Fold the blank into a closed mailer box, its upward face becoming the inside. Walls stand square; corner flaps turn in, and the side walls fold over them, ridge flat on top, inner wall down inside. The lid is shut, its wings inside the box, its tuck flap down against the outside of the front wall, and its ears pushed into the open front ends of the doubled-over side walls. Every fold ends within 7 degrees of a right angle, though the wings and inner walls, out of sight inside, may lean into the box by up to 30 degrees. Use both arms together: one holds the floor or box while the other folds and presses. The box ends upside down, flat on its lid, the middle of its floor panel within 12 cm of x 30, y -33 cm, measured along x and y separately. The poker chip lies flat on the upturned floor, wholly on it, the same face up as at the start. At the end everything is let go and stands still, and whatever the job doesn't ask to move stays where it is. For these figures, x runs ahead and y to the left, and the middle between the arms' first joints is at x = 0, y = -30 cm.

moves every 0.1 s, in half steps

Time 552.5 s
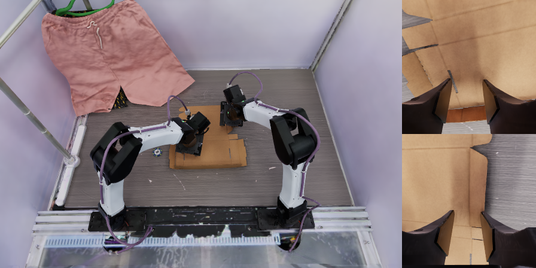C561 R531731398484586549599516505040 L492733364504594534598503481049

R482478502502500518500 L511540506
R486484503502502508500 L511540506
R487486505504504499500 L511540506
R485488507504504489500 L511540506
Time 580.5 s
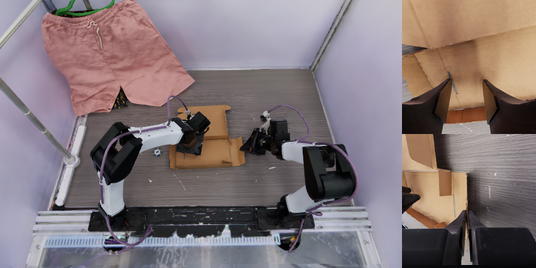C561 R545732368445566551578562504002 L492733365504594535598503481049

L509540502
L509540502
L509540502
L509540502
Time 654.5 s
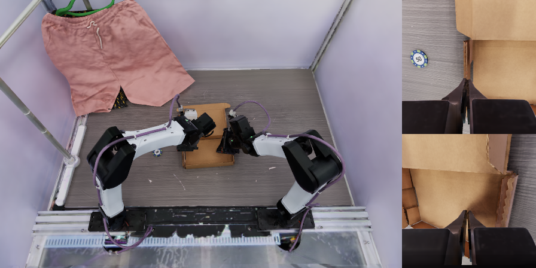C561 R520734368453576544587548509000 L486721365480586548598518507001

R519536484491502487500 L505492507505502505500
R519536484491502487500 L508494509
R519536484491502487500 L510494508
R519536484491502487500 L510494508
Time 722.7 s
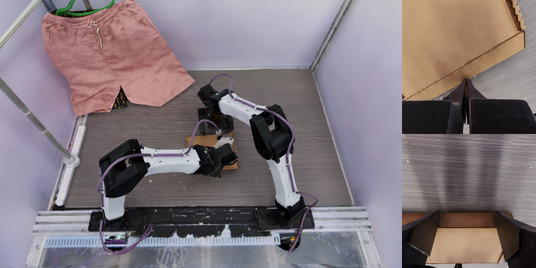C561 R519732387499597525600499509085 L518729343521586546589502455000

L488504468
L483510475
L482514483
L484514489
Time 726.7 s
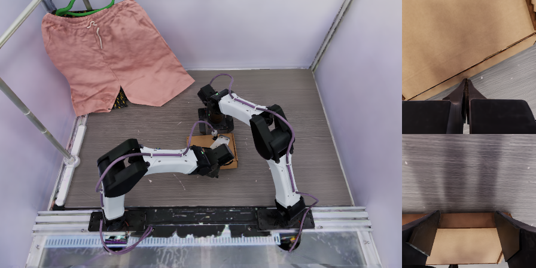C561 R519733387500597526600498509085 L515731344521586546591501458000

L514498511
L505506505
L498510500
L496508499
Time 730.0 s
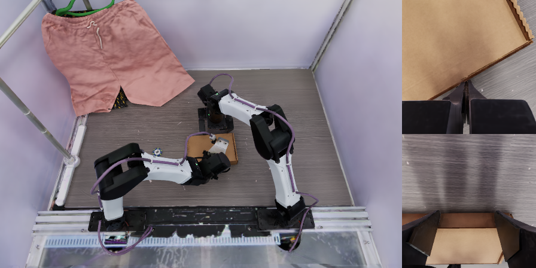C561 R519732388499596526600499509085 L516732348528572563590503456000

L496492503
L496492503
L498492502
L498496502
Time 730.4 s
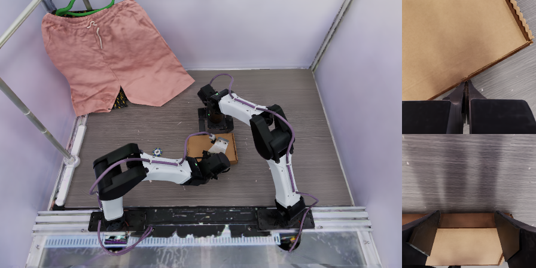C561 R519732388499596526600499508085 L516731348529571564590503457000

hold
hold
hold
R500494508 L498498488
R497488517500498498500 L497496476
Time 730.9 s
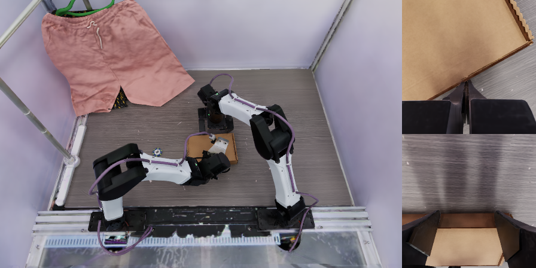C561 R519732388499597526600499509085 L516731348528571565590503457000

R500466518 L490484467496500501500
R502450520 L480472461492500502500
R511446516 L465460458484498503500
R519442513506498501500 L451456457476496505500
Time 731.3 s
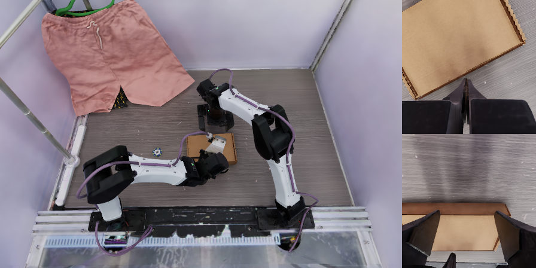C561 R519726387500597523599498510085 L513724347526570567591504459000

R546448497515498503500 L434462466471492508500
R571446488524500506500 L426468476467490507500
R593456476531500510500 L425486494463486497500
R595466483537498513500 L427498510462484485500
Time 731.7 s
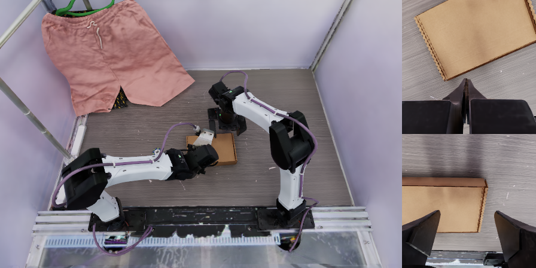C561 R532719377500597525599497511085 L501716348520574564594503467000

R576486483543492530500 L427514524462482471500
R559500478543484544500 L424530529460482463500
R539506478543478555500 L442532526464486460500
R518502488545474561500 L468524525469490457500
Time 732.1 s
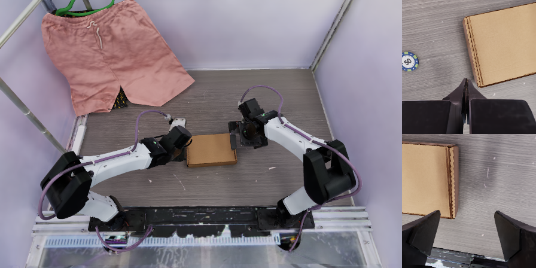C561 R547721363483592535598512514085 L483718357517579558598488486000

R496494509541474553500 L500514510476500460500
R486490521535476544500 L515508503481506465500
R478484535530482529500 L529506490484510472500
R479486541524488520500 L534504485488512478500
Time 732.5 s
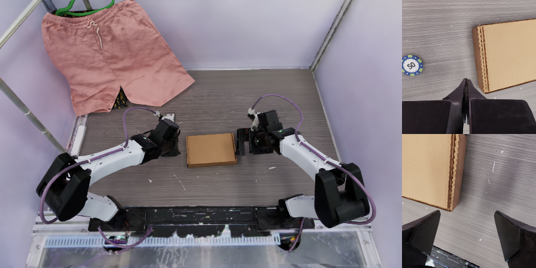C561 R547722360464584541593528524085 L480718361523580556597477492000

R483486540521492512500 L533504481489512484500
R487488539518496509500 L529506480489512486500
R493492536516498507500 L527506480489510488500
R495492536515500505500 L525506483489510488500
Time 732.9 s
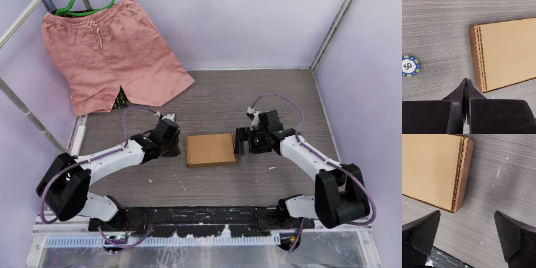C561 R546721361460581542591530527085 L481718360526580555596475491000

R496494531513500504500 L523506483490510490500
R497496525511500502500 L520506486492508491500
R498498519506500501500 L512506489493506495500
R498500511 L507506495495502497500
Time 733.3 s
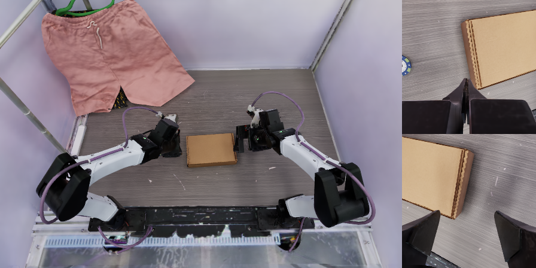C561 R545720364459579546591530529085 L484718359531580551595471488000

R499500504 L504506497
L500506498
L500506500
L498504500
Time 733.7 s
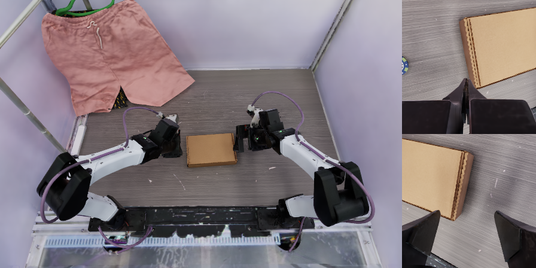C561 R545720365459579547591530529085 L484718358532580550595470488000

hold
hold
hold
hold
R500504508487500498460 L498504509490500500500
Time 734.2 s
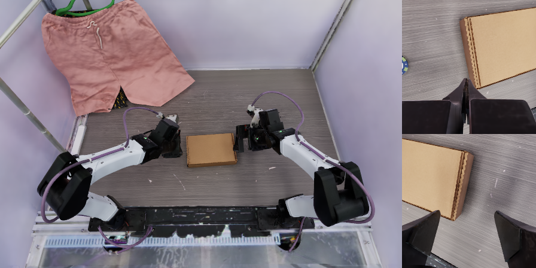C561 R545721365459579546591530529079 L484719358531581550595470488000

R497508517477500498460 L498510519479500498500
R493516536455500497460 L498516539455502497500
R489516549438502496460 L503510556437502492500
R488520553422502495460 L506506564424506488500
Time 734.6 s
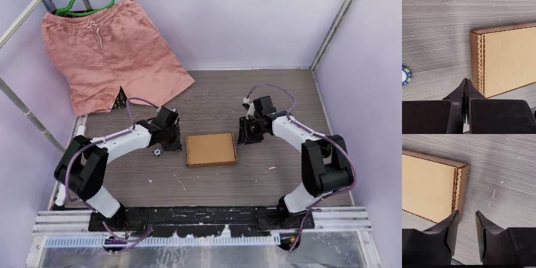C561 R544724373462588530592533521014 L483724368530589534595468500000

R490524541411500493475 L504512550414510486500
R493522518411500495500 L500514522414514486500
R498516498415500494500 L498510502418514488500
R501514473424500497500 L500510478428514488500
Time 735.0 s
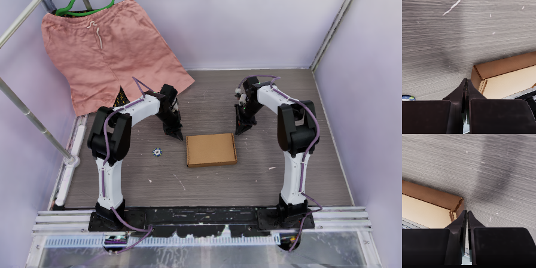C561 R541731386465594499593535509000 L483730380535594500593466513000

R502516459430500497500 L504510467436512488500
R503516451442500497500 L504508460447510490500
R503512453451500499500 L505504462458508492500
R502496461465500501500 L502490471472506493500
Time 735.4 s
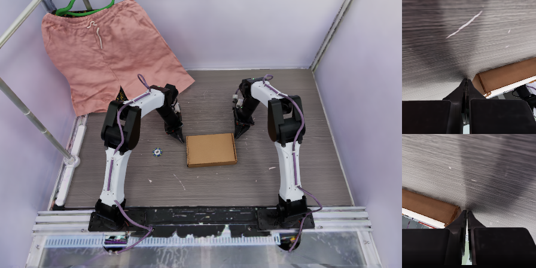C561 R540736383467592477594534501000 L484734379538590480592466519000

R502488471478500500500 L501486475481506496500
R505488473484500501500 L500486480487506496500
R504488477486500501500 L499486484489506496500
R504490479488500500500 L499486486491506498500
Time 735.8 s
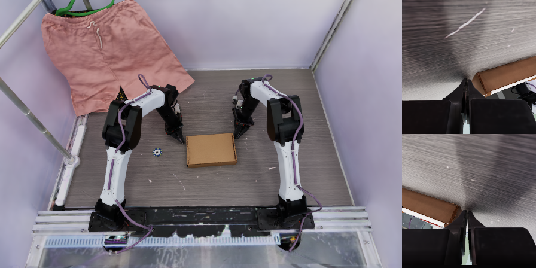C561 R541736382467591474594534500000 L484734378538589476592466519000

R504488479488500500500 L500486488491506498500
R502490481488500500500 L500486490493504497500
R502492487490500502500 L500488490495502497500
R501496494 L500490492
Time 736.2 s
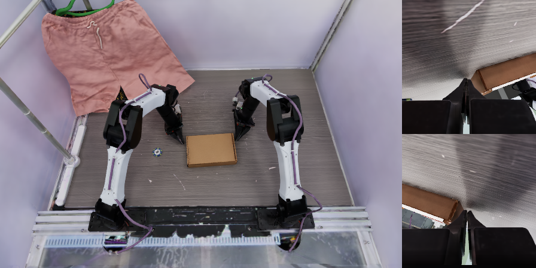C561 R541734380467589470594534498000 L484733376538588473592466519000

L501492496
L500494500
L500496502
L500496502
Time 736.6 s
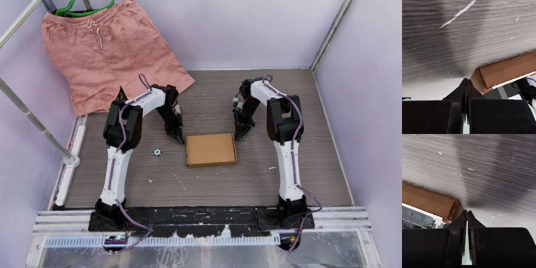C561 R541734379467589469594534498000 L484733376539588472592466519000

L498498502
L499496504
L498498502
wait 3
R494500501 L507498503
R488500502 L513498504
R482500502 L517498503
R482500502 L517498503
R481502498 L520498506
R475504497 L524498506
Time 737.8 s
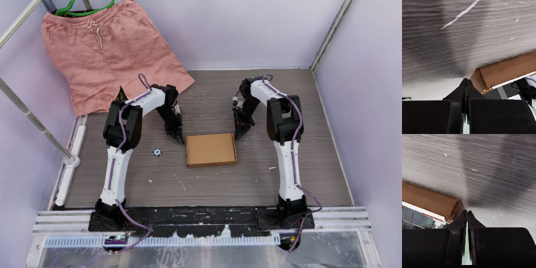C561 R540734380466589470594535498000 L484733376539588472592466519000

R477504496 L524498506
R479504498 L522498506
R485504499 L520500506
R488502500 L518500507
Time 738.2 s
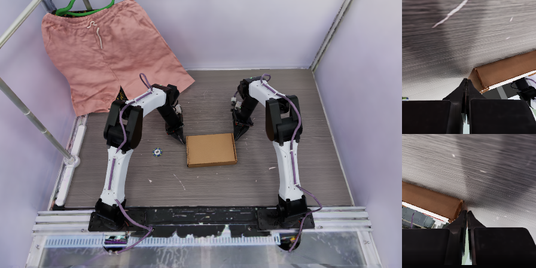C561 R539734379466589469594535499000 L485732376539588473592465519000

R488502500 L515500505
R488502500 L515502505
R490502500 L513502504
R492502502 L508504500
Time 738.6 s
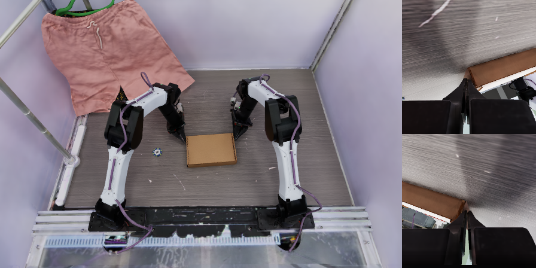C561 R538734379467589469594534498000 L487731377539588474592465519000

R496502501 L502508498
R496502503 L501510496
R496502503 L501508496
R496502503 L502506498
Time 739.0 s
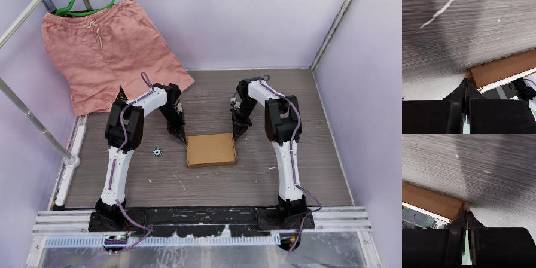C561 R538734379467589469594534497000 L487732377539588473592465519000

R496502503 L502504498
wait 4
R496500501 L504500499
R494502499 L506500501
R494502499 L506500501
R494500499 L506500501
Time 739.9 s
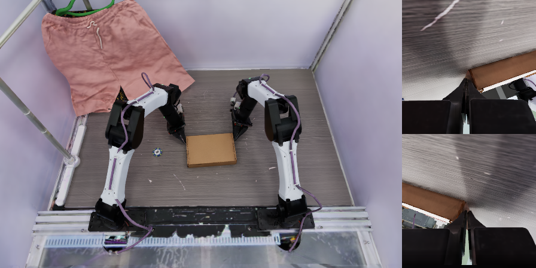C561 R538734379467589469594534497000 L487732377539588472592466520000

R494500499 L506500501
R494500499 L506500501
R494500501 L504500501
R494500501 L504500501
R494500501 L504500501
R494500501 L504500501
R494482501504500501500 L504484501504500499500
R494466501509500502500 L504466501508500500500
R494434501519500502500 L505434503518500500500
R492402502529500504500 L505402503529500500500
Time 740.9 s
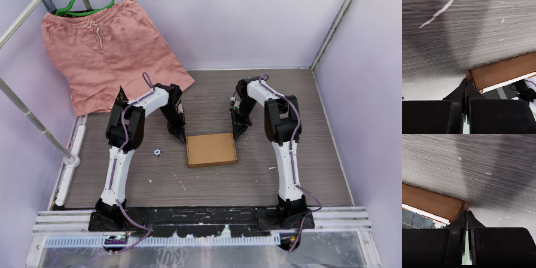C561 R538733380468591472594533500000 L487731376536589474593468519000

R492374502546500507500 L505372507549500501500
R492360502559502511500 L502356510565500499500
R490368502567502511500 L501362514575498499500
R491382506572502512500 L503376524582498500500
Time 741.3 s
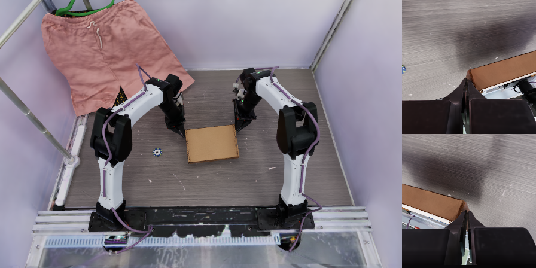C561 R538714380466594499594534510000 L487712375533594497594467507000

R489402516574502512500 L501400536584498500500
R489416525576500512500 L501414547586496501500
R489426535578500511500 L499424557588496501500
R488432543580500513500 L499424565592496500500
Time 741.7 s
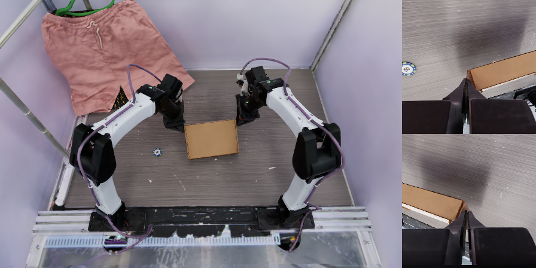C561 R538703381463588530592531522000 L487702375530591528595470495000

R489436547578500511500 L501426569589496499500
R489436549576500512500 L502424571587498497500
R491444547563500510500 L503430567575498496500
R492450542553500508500 L502434561562498496500
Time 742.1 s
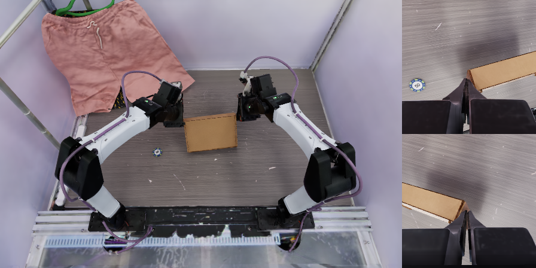C561 R537697385461575554592527529000 L486698379527580553596476487000

R492460534538498507500 L504444550548500495500
R492468524525498505500 L503452538535500493500
R493474516519496504500 L503460528527502493500
R494478509515496505500 L504462522523502491500
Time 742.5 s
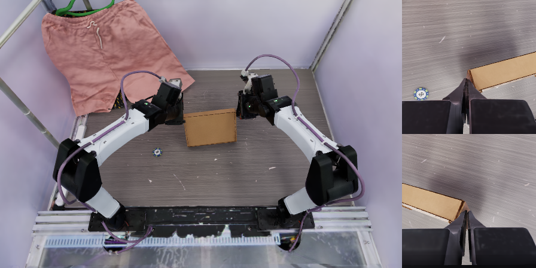C561 R537695389461570560592525531000 L486696383526575560597478485000

R493478505513496504500 L506464519523502491500
R494480503511496504500 L505464517521502492500
R494482503511496504500 L505464517519502492500
R496486501507496503500 L507470517515502493500
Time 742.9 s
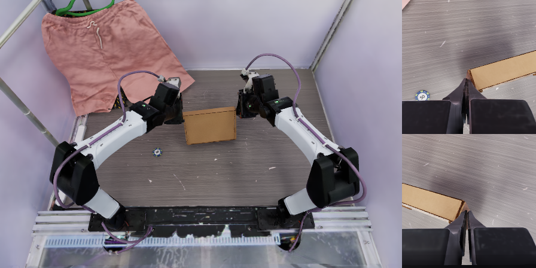C561 R537693389460567563591524533000 L486693383528571565596478483000

R496494501 L507482515511500494500
L508494511505500495500
R496502499 L508498509
R496502499 L507496507
